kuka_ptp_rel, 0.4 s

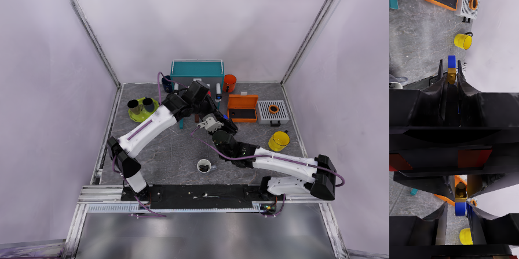R joints 65 69 50 -2 63 -27, 265 -101 259, 99 3 -17, 14 -70 70, 35. L joints -48 97 104 -50 7 -68, 268 -68 298, 40 -62 -67, 13 -69 71, 14. Camera -171 29 951, 50 1 -87, 0 -100 -1

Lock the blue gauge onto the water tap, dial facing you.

R: PTP_REL {A1 -0.13, A2 -0.01, A3 0.05, A4 0.15, A5 0.55, A6 -0.12}
R: GRIP(0.0)
L: PTP_REL {A1 0.22, A2 -0.06, A3 -0.18, A4 0.20, A5 0.37, A6 0.29}
L: GRIP(0.0)
